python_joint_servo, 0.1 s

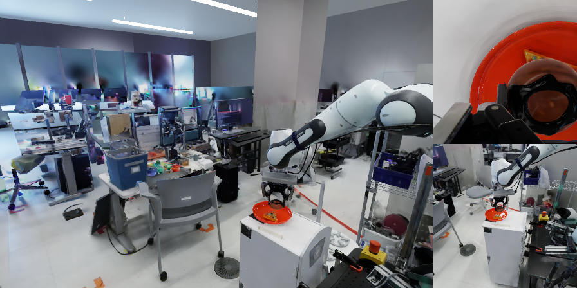R joints 19 20 -21 -115 9 133 48, 600 -10 82, -1 0 -100, 82 58 -1, 61. Camera -1 772 626, 77 -57 -27, -60 -80 0
arm.servo_j([0.338, 0.341, -0.373, -2.006, 0.150, 2.318, 0.838])
arm.gripper.move(0.061)

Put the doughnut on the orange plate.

arm.servo_j([0.278, 0.446, -0.372, -1.857, 0.187, 2.266, 0.809])
arm.gripper.move(0.021)
